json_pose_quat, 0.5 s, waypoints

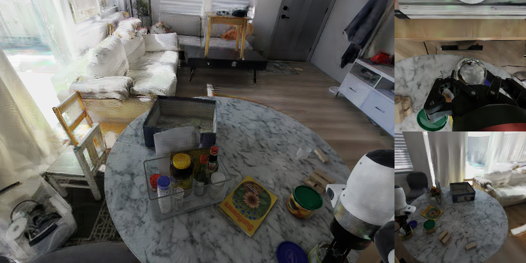R 262 -4 48, -19 -1 -98, 0 100 -1, 89. Camera 361 420 600, 59 -51 -63, -61 -79 7
{"arm": {"position": [0.262, -0.004, 0.048], "rotation": [0.097, 0.000, -0.995, 0.004], "gripper": 0.089}}

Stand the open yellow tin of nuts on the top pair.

{"arm": {"position": [0.264, -0.003, 0.047], "rotation": [0.098, -0.002, -0.995, 0.003], "gripper": 0.088}}
